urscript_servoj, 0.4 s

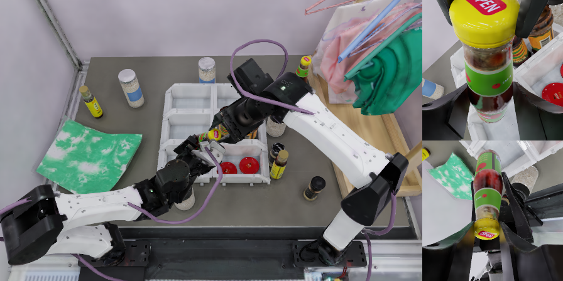R joints 44 95 103 -70 -6 94, 249 5 278, 24 41 -88, -70 -55 -45, 31. L joints -62 70 28 34 -36 25, 267 51 196, 90 -42 -13, -43 -76 -48, 51. Camera -166 7 969, 49 2 -87, 0 -100 -2
servoj([0.7654, 1.6576, 1.8032, -1.2304, -0.1107, 1.6492]) # right
rq_move(163) # right
servoj([-1.0801, 1.2250, 0.4837, 0.5895, -0.6263, 0.4320]) # left
rq_move(104) # left

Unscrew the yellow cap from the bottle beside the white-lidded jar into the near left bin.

servoj([0.8061, 1.8140, 2.0794, -1.3440, -0.0830, 0.7804]) # right
rq_move(255) # right
servoj([-1.0788, 1.2299, 0.4846, 0.5868, -0.6260, 0.4279]) # left
rq_move(224) # left
